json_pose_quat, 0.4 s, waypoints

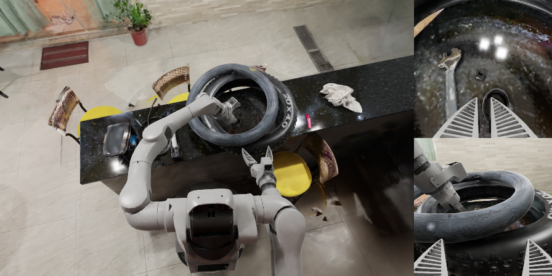R 349 -251 147, 92 2 -39, 2 -100 0, 118. L 605 -181 29, 32 -41 -86, -79 -62 0, 16. Camera -130 14 1231, 46 -2 -89, -6 -100 -1
{"right": {"position": [0.349, -0.251, 0.147], "rotation": [0.006, -0.834, -0.007, -0.552], "gripper": 0.118}, "left": {"position": [0.605, -0.181, 0.029], "rotation": [0.117, 0.866, -0.422, 0.240], "gripper": 0.016}}

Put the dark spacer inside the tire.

{"left": {"position": [0.607, -0.176, 0.044], "rotation": [0.123, 0.876, -0.397, 0.245], "gripper": 0.019}}
